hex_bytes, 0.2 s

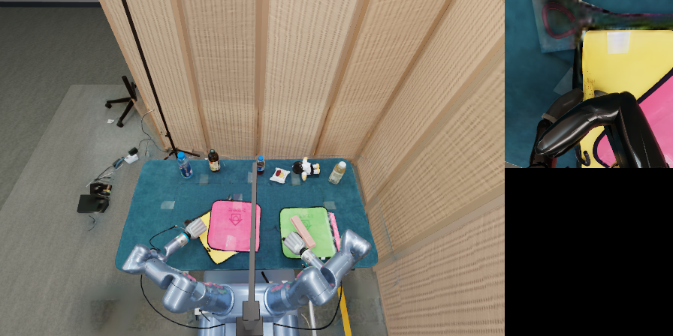R 237 1339 406, 0 100 -1, -75 1 66, 76, tips -34 87 122, -44 149 134, -48 85 91, -60 85 75, -70 83 58. L -287 1404 502, 0 100 0, 81 0 58, 8, tips 26 98 106, 50 109 129, 49 82 88, 57 80 67, 73 82 57. Camera 1418, 1 83 55, 100 -1 0

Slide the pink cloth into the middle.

92FA218037FB8095D431A800800800800800800800800800800800800800800800800800800800800800FFF800800800800800800800800800800800800800800800
